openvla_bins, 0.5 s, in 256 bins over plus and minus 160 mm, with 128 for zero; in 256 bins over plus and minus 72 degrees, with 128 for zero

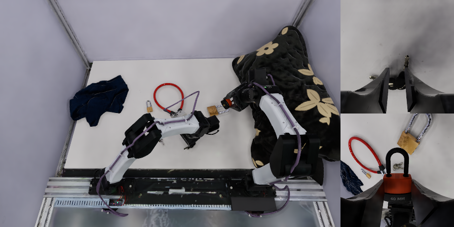R 273 -57 938, -17 -3 98, 56 82 12, 42. L 90 129 1011, -24 16 96, 77 -58 29, 24. Camera 965, -4 -50 -87

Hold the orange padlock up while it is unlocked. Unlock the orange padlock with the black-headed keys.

128 128 128 128 128 128 0 126 126 123 128 127 128 73
